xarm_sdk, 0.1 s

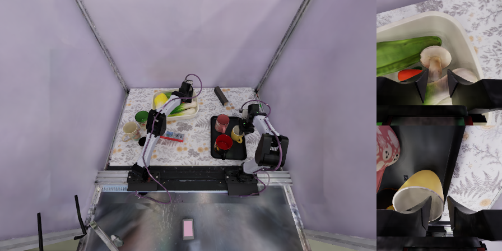R 282 -349 81, 29 1 -96, 9 -100 2, 36. L 582 33 80, 70 -19 -69, -26 -97 1, 41. Camera -181 11 972, 51 1 -86, 1 -100 -1
right.set_servo_cartesian([282.0, -348.9, 81.4, 178.9, -16.6, 5.3])
right.set_gripper_position(354)
left.set_servo_cartesian([581.8, 33.1, 79.7, 179.3, -46.7, -14.5])
left.set_gripper_position(403)

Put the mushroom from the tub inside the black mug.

right.set_servo_cartesian([281.6, -350.1, 115.6, 178.5, -16.5, 5.4])
right.set_gripper_position(353)
left.set_servo_cartesian([580.8, 34.4, 77.7, 179.8, -46.2, -14.4])
left.set_gripper_position(398)
